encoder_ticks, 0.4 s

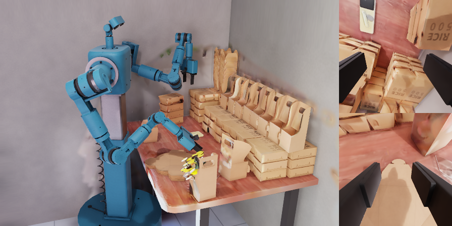R joints 113 -95 39 96 -17 -79 -136, 519 -168 95, 73 11 -67, 14 -99 -1, 40. L joints 13 106 54 100 84 -141 33, 422 400 335, 0 0 -100, -66 75 0, 72. Camera 512 -1778 896, -9 93 -34, 99 10 0
3336,972,2495,3145,1852,1149,499,40,2194,3258,2667,3190,3000,440,2425,72

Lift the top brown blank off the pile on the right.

3355,973,2504,3100,1867,1182,504,38,2194,3258,2667,3190,3000,440,2425,72
